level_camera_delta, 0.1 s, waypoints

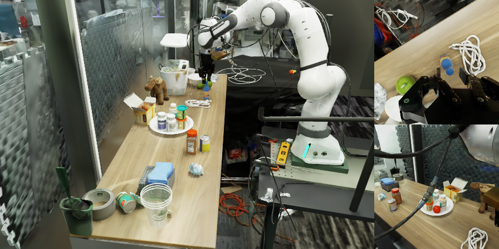R 111 658 1732, 1 100 -2, -60 -1 -80, 43. Camera 769, 0 48 88, 100 0 0

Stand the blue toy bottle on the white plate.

R499511500502501502500
